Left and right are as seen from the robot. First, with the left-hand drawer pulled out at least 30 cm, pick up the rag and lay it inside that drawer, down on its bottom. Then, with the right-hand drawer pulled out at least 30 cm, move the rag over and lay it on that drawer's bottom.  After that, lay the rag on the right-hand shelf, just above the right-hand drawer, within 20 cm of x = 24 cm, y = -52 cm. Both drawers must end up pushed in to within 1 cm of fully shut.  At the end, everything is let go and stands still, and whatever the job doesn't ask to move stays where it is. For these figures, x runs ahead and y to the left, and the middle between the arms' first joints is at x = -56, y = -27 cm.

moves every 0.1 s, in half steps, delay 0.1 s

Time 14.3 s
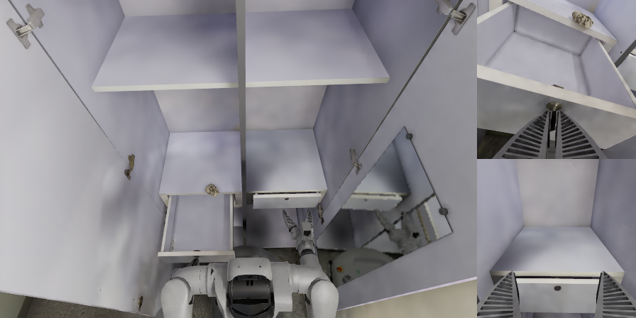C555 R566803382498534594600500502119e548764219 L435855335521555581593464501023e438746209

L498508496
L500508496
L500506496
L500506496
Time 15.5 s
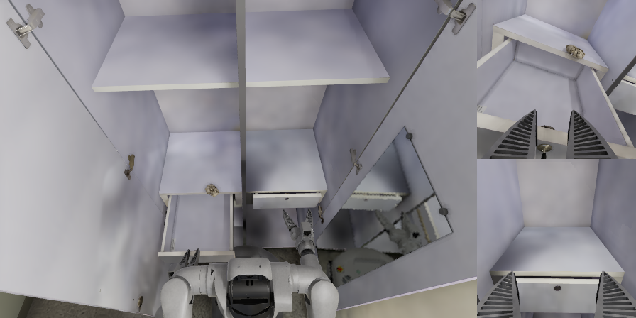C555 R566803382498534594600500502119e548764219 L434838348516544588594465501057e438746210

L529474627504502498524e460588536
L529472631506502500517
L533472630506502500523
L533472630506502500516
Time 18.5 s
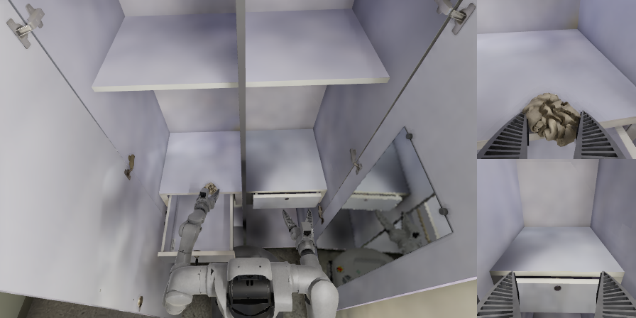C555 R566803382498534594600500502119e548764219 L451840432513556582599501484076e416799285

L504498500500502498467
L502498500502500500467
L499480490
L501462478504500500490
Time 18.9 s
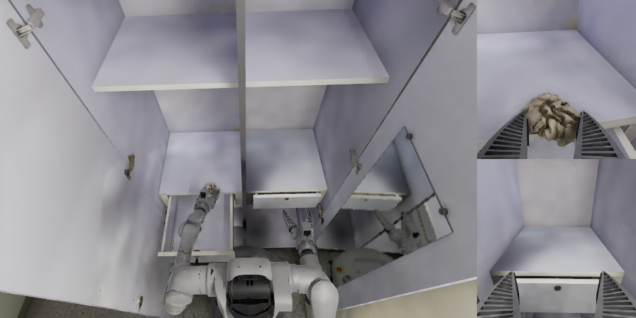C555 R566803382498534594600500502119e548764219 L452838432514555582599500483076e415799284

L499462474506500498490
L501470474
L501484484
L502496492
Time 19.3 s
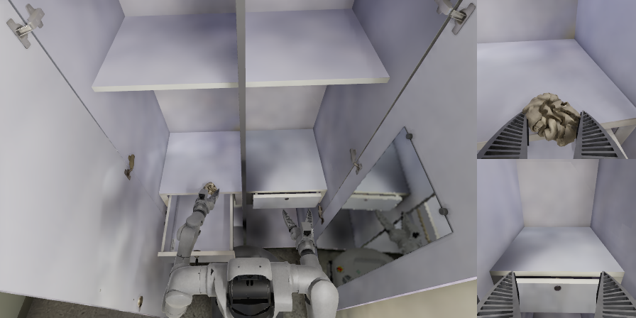C555 R566803382498534594600500502119e548764219 L452831428514552584599500483076e415799280

L500504496
L498504498
L498504498
L498504498
L500502498
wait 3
L495500482
L492500466502498500490
L487506439502496500490
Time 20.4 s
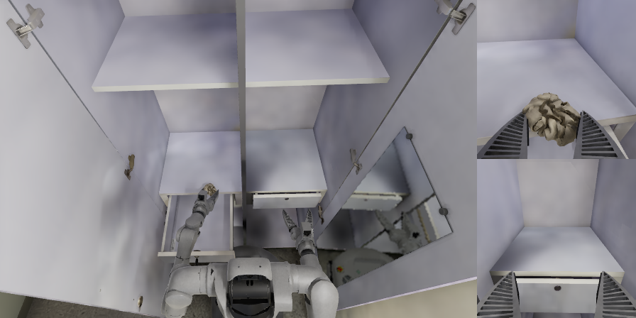C555 R566803382498534594600500502119e548764219 L452831425514553584599500484076e415798276

L478512417504492500490
L474536419500490502490
L476558431494492502490
R505512514498500500490e517526513 L482584463490494501490
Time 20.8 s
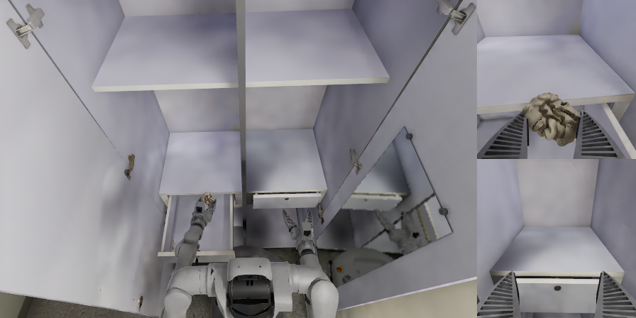C555 R566803382498534594600500502119e549767221 L447837410509553584599500489076e416794260

R508526530496500500490e522552529 L483604487490494501490
R515550559494500500470 L488612507490494501490
R522566581492500500475 L491612520492494502490
R525574599492500500462 L494600530
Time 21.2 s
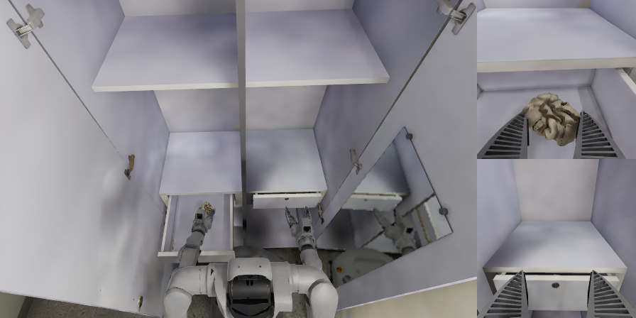C555 R569811390499539592600500501087e552777228 L444858408506559580600499493076e418795259

R525574605492500500475 L498590532
R526574607492500500462 L501568528
R526574607490500501475 L503552524
R523566595492500500471 L503534520
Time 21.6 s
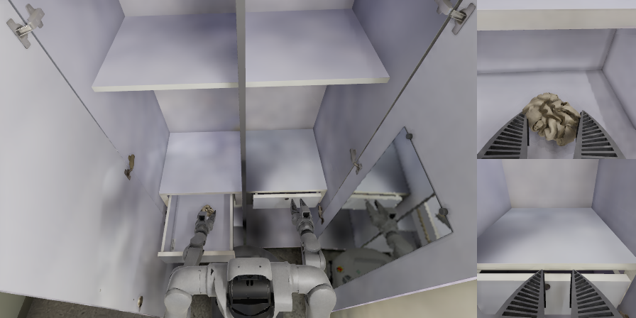C555 R575831411499547588600501501024e557797253 L443877413504560580600500495076e419798266

R520554583494498500484 L505524516
R513538557496498500485 L507508512502502500537
R510524540496500500495 L507498510502502500537
R503512520 L504494508502502500531
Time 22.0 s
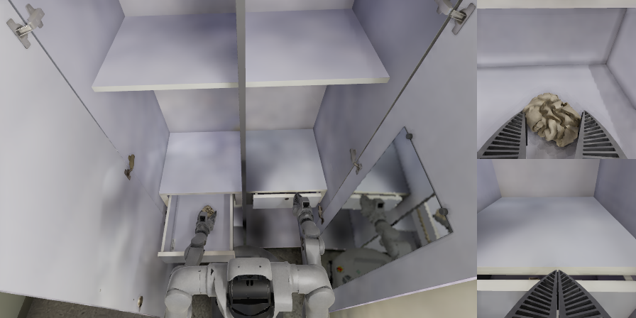C555 R579840423499550587600501501000e560803268 L443881414504560580600500495105e420799268

R498502508 L504494506502502500507
L504494506
L502494506
L502496504
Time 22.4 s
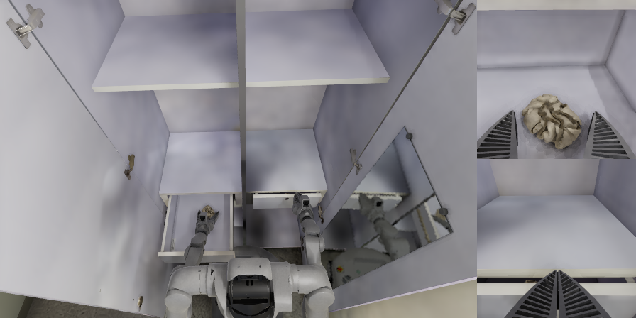C555 R579840424499550587600501501000e560804270 L444881414505560580600500494111e420799268

hold
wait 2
R498516506 L502482492
R499530512 L501464482
R501532512 L494444464498498500507
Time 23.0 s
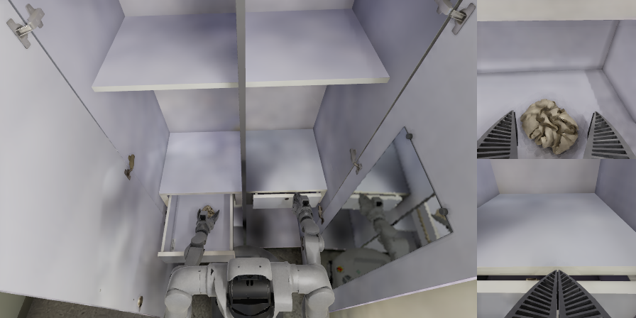C555 R578844425498551586600501501000e560804270 L445876414506559581600500493111e419798266

R504530506 L492430452496498500507
R504526498 L496444460498500500506
R504524492 L496466468
R501522490 L497488480
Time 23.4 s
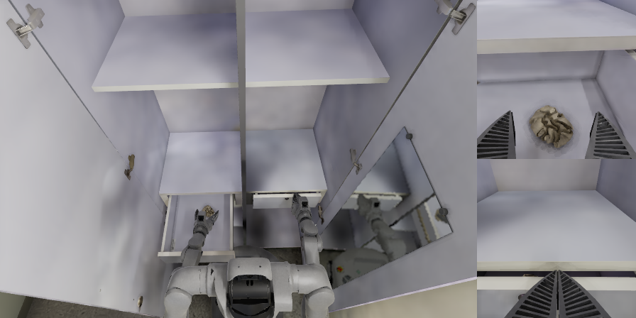C555 R578847426498549587600501501000e560804270 L444864408506559581600500493119e418795260

R501520488 L495500490
R501520488 L496504494
R501520488 L496504494
R501520488 L496504494
R501520488 L496506494
R501520488 L498504496
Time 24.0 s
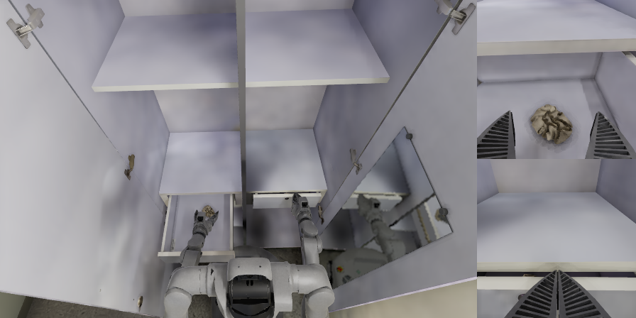C555 R578847426498548588600501501000e560804270 L444863407505559581600500493119e418795258

R501520488
R501520488
R503524486
R503530482
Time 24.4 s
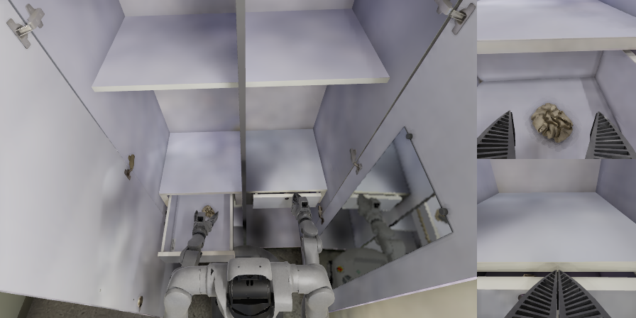C555 R578847426498548588600501501000e560804269 L444864407505559580600500493119e418795258

R503530472
R502528462
R503528444494500498500
R502528432494500500500
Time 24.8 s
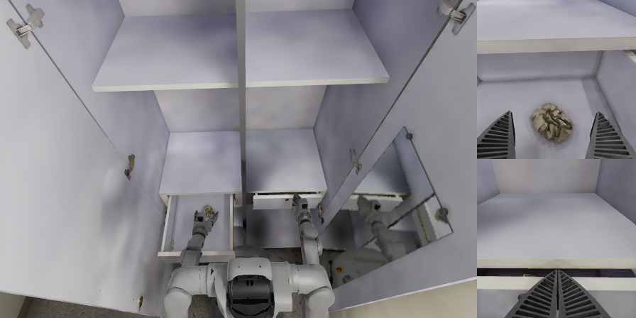C555 R578847423499547588600500501000e560802264 L443864407505559580600500493119e418795258

R504528414494500500500
R503528402494502500500
R502528394492502500500
R504528392492500500500
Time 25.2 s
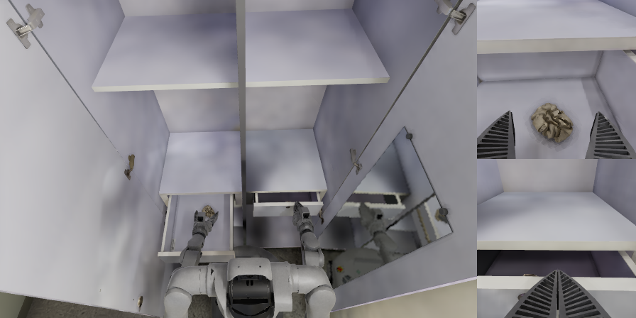C555 R578847408499547588600500501000e558796251 L443864407505559580600500493119e418795258

R504528390494500500500
R502528390494500500500
R504526390492502500500
R504526390492502500500
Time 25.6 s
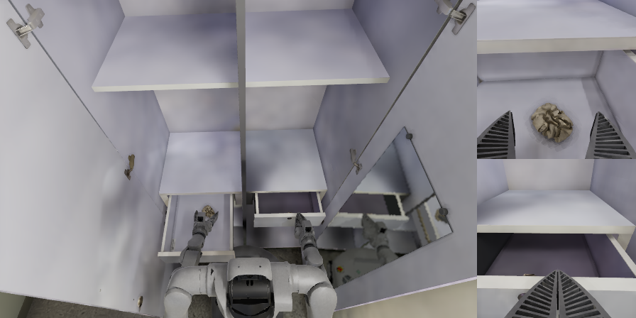C555 R579847390499547588600500501000e556785235 L443864407505559580600500493119e418795258

R504526390492500500500
R504526390492500502500
R504526390492500500500
R504526388492500500500
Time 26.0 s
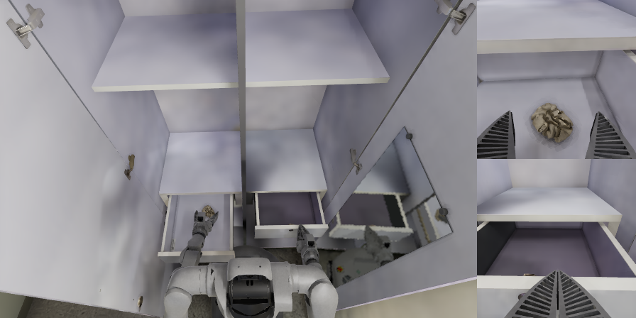C555 R579847373498547588600500502000e553772224 L443864407505559580600500493119e418795258

R502524390494500500500
R504524390494502500500
R503524398492502500500
R503524408492502500500
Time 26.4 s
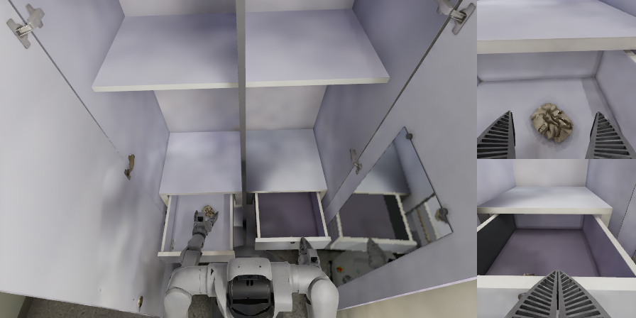C555 R579847355499547588600500502000e550759216 L443864407505559580600500493119e418795258

R504524422492500500500
R502524432492500500500e509460484
R503524446492500500500e513470487
R502524456494500500500
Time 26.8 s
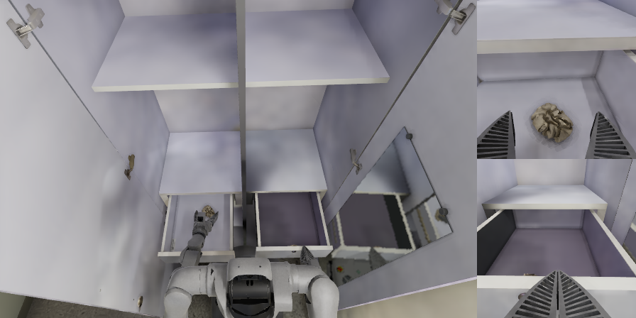C555 R579847346498547588600500502000e549752213 L443864407505559580600500493119e418795258

R502524468494502500500
R503524476492502500500
R503524480492500500500
R503524480492500500500
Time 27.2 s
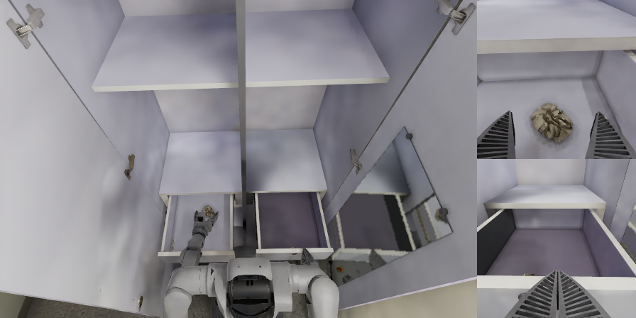C555 R579847344498547588600501502000e550750213 L443864407505559580600500493119e417794259

R501524480492500500500
R503524480492500500500
R503524480492500500500
R501524480492500498500
R501510490492502498500 L494508506500510500500
R502498500494502500500 L491518511500520500500
R502486502496500500514 L487528521500528502500
R504472502498500500512 L489538529502532500500
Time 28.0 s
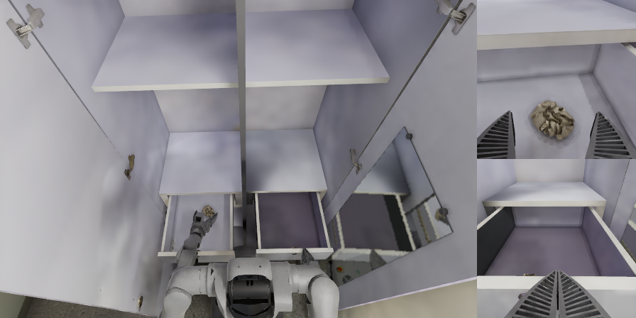C555 R579846344499549587600501501002e550748212 L443868407515561578598499482119e413793262

R508466492500500500535 L492550536502520502500
R509470480502500500527 L496558540502506502500
R511468477504500498540 L510546534
R513466477504500498529 L506530530
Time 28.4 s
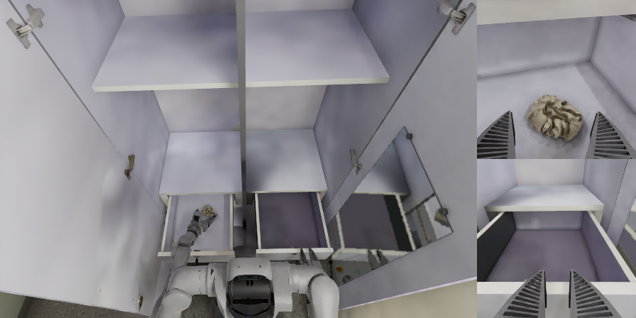C555 R580841343499549587600501501042e550744211 L442879412521561577596500474119e408793269

R511468479502500500534 L507512518502502500460
R509472482502500500522 L505500510502502500460
R505484490502500498511 L504484502502502502460
R504492496 L504474496502500502467
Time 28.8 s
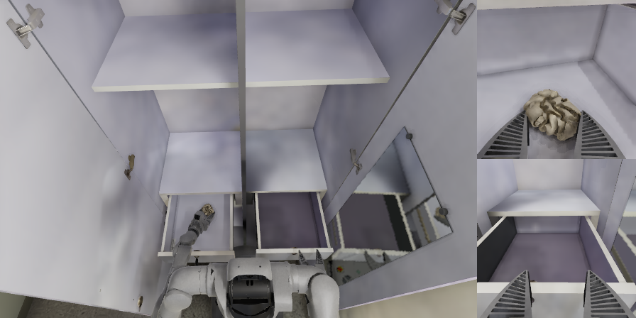C555 R582835339499547588600501501083e549739210 L443880415522560577596499473071e409794271

R502496498 L499462486500500502472
R502496498 L499456480500500500473
L501464484500502500473
L501478488
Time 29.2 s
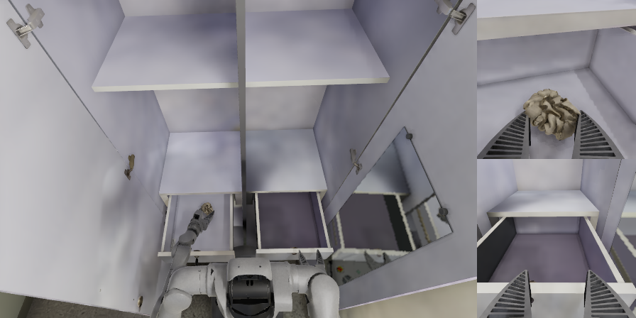C555 R582835339499547588600501501083e549739210 L442873413521559578596500474070e408792268

L502490494
L502496496
hold
hold
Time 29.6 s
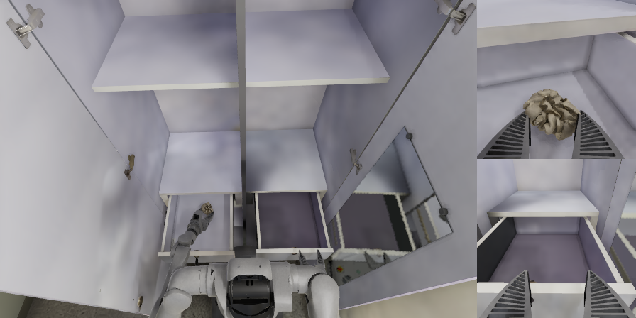C555 R582835339499547588600500501083e549738210 L443871412522560577596500473070e407791266

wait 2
L504482494500498500490
L507466486502498500490
L515432471504496498490
L518408457504494498490
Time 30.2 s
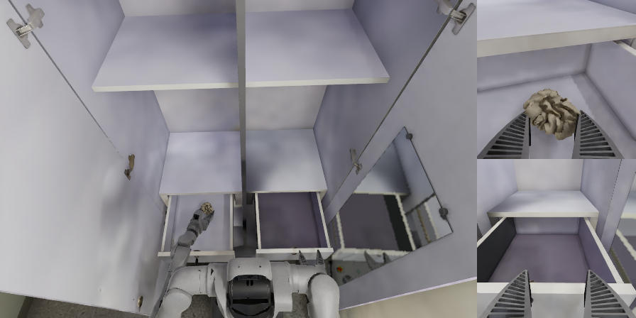C555 R582835339499547588600500501083e549738210 L443863409520558579597500475070e408790262

L531394448506494498490
L539392444506492498490
L565408445506500498490
L587426447504508498490
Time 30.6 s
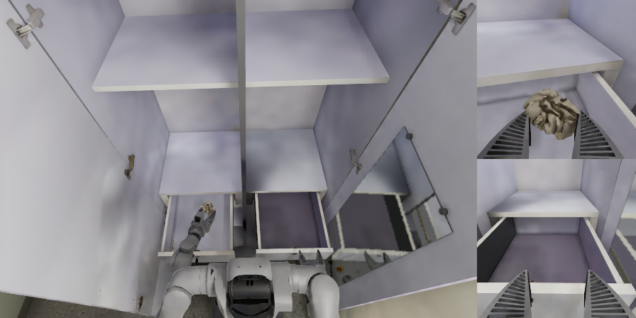C555 R582835339499547588600500501083e549738210 L452841399519554582598500478070e410787251

L610460456502514500490
L620480466502518500490
L623490472502522500490
L623492478502520502490
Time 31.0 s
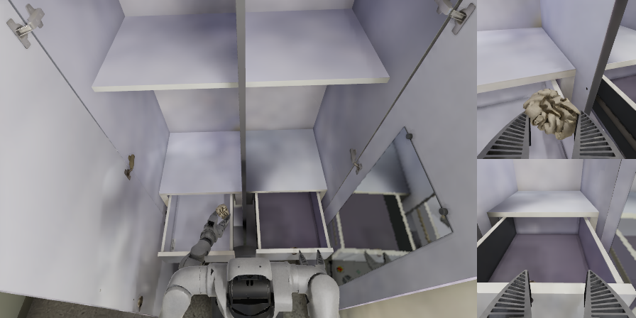C555 R582835339499547588600500501083e549738210 L473836392528553580595499468070e412787250

L624492490502520502490
L624492500504520502490
L621494510504518502490
L621494516502516502490
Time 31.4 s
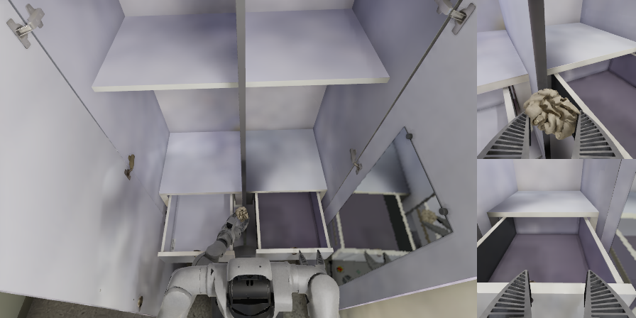C555 R582835339499547588600500501083e549738210 L504836387541553574588499452070e416794262

L622492528502512502490
L624492534502512502490
L622492542502512502490
L623490546502512502490
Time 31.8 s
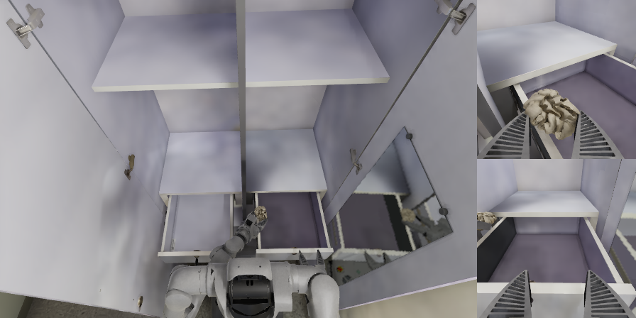C555 R582835339499547588600500501083e549738210 L527837390547554569583499444070e427802277

L625490548502512502490
L627492548502512502490
L619506550502512502490
L615520552500512502490
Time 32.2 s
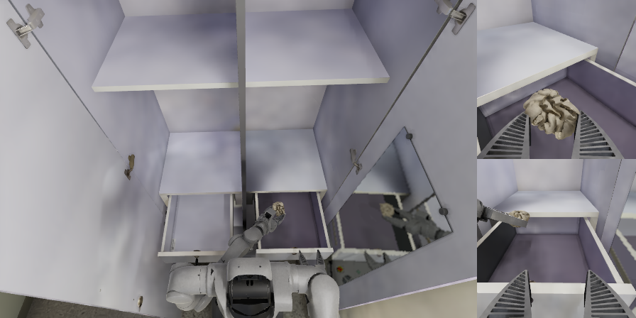C555 R582835339499547588600500501083e549738210 L555839398553556564577500436070e444805297

L589548553498508502490
L565570551496502504490
L543598548496500504490
L530608546496502504490
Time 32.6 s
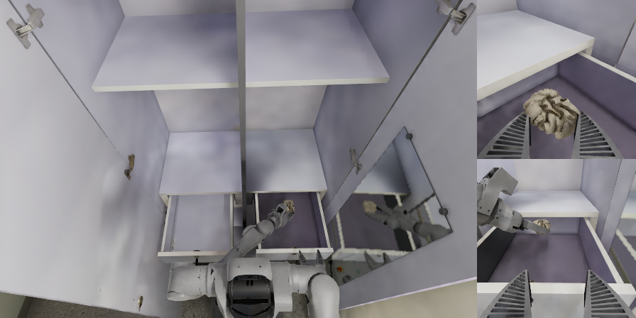C555 R582835339499547588600500501083e549738210 L568855407553560560575500434069e454803309

L520604543
L518588543
L518564533
L513544523
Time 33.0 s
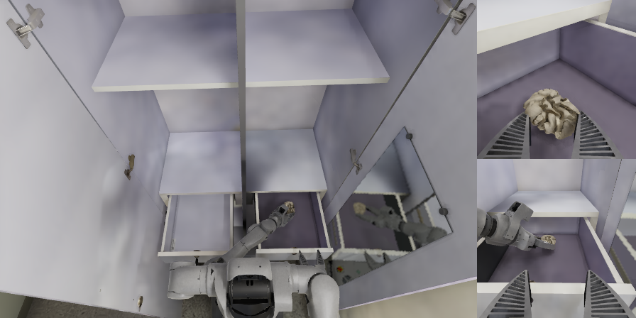C555 R582835339499547588600500501083e549738210 L571875413552562559575500434069e459800317

L511530517
L509526514
L507510512502500500540
L504496508502500500540e499494514
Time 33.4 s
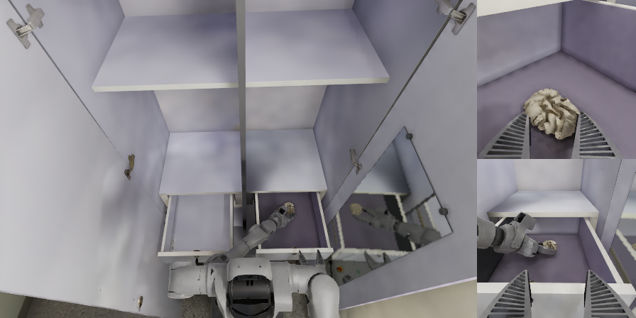C555 R582835339499547588600500501083e549738210 L572881415552562559575500434076e461798320

L502494506502500500532
L500494506502500500507
L502494506
L502496504
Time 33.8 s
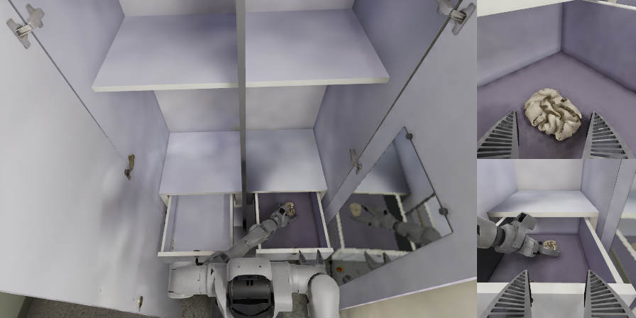C555 R582835339499547588600500501083e549738210 L572881415552562559575500434107e461797321

L502496504
hold
hold
hold
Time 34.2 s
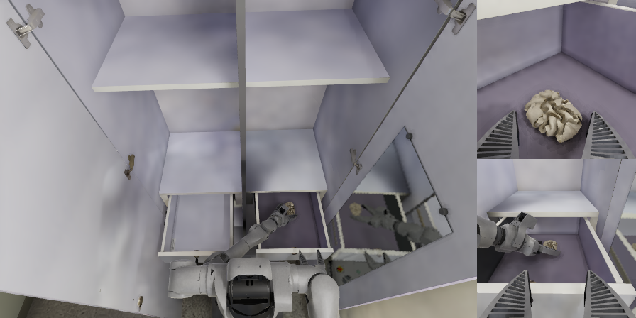C555 R582835339499547588600500501083e549738210 L572881416552561559575500434107e461797321

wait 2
L496482494
L493464486
L482436469500500500500
L474414459502500500500
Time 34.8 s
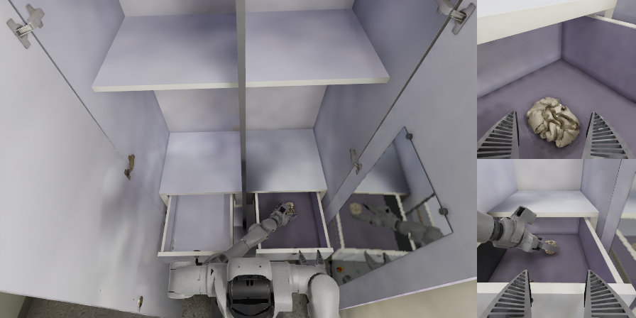C555 R582835339499547588600500501083e549738210 L572871414553560560575500434107e458799318

L469398452502500498500
L465394448504500498500
L453400446504500496500
L441412447504500496500
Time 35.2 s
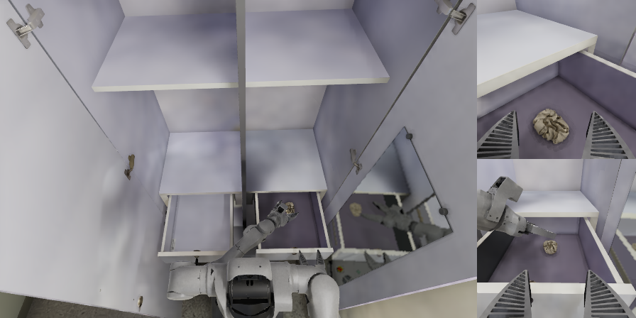C555 R582835339499547588600500501083e549738210 L566848405555556562575500434107e450803307

L411440451502494500489
L387462450500488500489
L373490450500486500483
L369506453500488502490
